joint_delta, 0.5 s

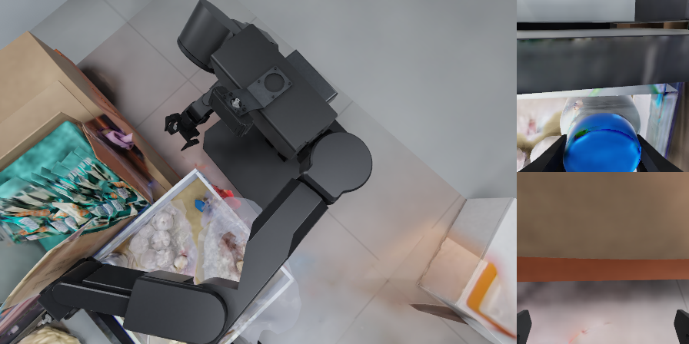R joints 34 8 -3 -110 0 -3 21, 360 -268 -191, 83 -9 -56, -1 -99 16, 99. L joints 94 -8 -97 58 114 51 -71, 704 27 102, 6 -14 -99, 6 -99 14, 47. Torso joints 200. Base. Camera 288 168 801, -10 -11 -99, -76 65 0

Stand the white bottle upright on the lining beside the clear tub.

L507498500502500501492489 B500500500
